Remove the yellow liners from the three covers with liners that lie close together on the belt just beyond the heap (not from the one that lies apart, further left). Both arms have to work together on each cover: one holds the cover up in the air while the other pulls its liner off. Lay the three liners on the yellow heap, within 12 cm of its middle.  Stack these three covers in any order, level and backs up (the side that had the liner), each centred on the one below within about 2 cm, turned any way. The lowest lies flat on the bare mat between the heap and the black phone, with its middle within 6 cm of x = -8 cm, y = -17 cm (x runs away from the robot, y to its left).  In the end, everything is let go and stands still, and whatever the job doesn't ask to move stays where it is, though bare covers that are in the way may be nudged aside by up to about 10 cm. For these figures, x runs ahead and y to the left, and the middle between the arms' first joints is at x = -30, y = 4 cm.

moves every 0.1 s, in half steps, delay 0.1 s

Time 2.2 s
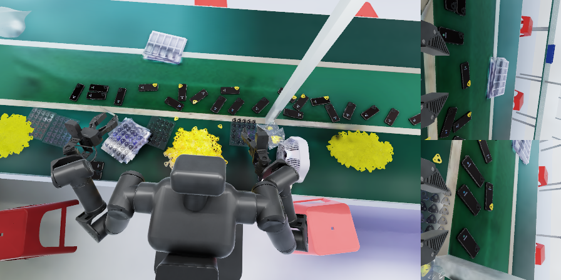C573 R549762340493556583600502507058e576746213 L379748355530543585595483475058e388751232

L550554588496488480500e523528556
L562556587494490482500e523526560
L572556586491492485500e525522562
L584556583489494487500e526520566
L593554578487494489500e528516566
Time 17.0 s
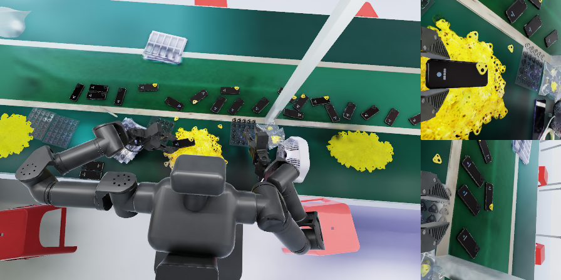C573 R549762340493556583600502507034e587738214 L455772321564576509519496402046e351692267

L501502492
hold
hold
hold
R494500503500498500500e500502504
R475498510500492504500e503506516
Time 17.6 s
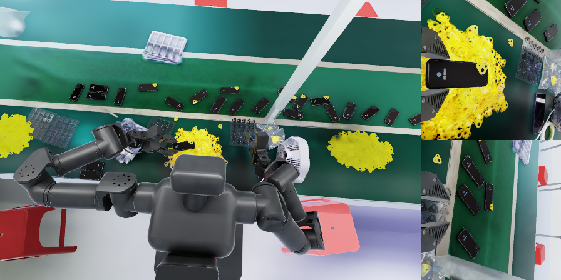C573 R548762340493556583600502508034e588738214 L455772319565576508517496402046e351691266

R450492522503482506500e509510533
R426488531505472508500e512514549
R409484534505464508500e514514565
R396482531505460508500e517512579
R388478528505454506500e520508589
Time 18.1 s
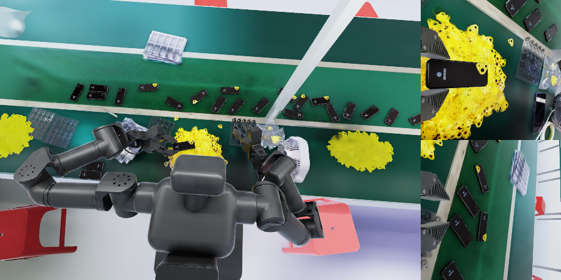C573 R531760346470553579595508530034e590740225 L455772319565576508517495402046e351691266

R387482520502450502500e520500597
R397482511502450500500e523490600
R408486502500450498500e525478598
R425492494497450492500e523470598
R445498491495452488500e522460594
